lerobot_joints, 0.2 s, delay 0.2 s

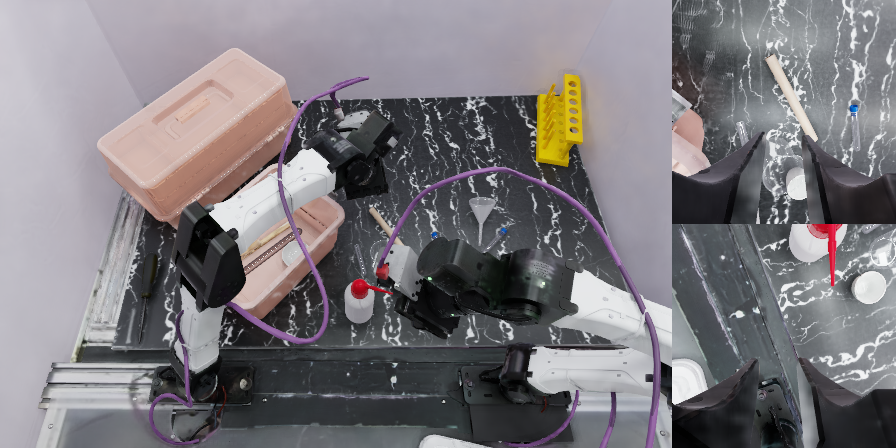R joints 69 56 63 -62 0 0, 76 -100 211, 20 53 -82, 94 -34 1, 29. L joints -47 114 109 -54 -18 -50, 354 -29 174, 56 -14 -82, 9 -97 22, 30. Camera -176 11 941, 50 3 -86, 1 -100 -3
{"right_j1.pos": 69.5, "right_j2.pos": 55.7, "right_j3.pos": 62.9, "right_j4.pos": -62.1, "right_j5.pos": -0.3, "right_j6.pos": -0.5, "right_grip.pos": 32, "left_j1.pos": -46.5, "left_j2.pos": 114.4, "left_j3.pos": 108.7, "left_j4.pos": -53.5, "left_j5.pos": -18.1, "left_j6.pos": -50.5, "left_grip.pos": 33}

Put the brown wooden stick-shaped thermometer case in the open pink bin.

{"right_j1.pos": 69.5, "right_j2.pos": 55.7, "right_j3.pos": 62.9, "right_j4.pos": -62.1, "right_j5.pos": -0.3, "right_j6.pos": -0.5, "right_grip.pos": 33, "left_j1.pos": -50.0, "left_j2.pos": 125.5, "left_j3.pos": 116.9, "left_j4.pos": -59.4, "left_j5.pos": -28.7, "left_j6.pos": -70.9, "left_grip.pos": 34}
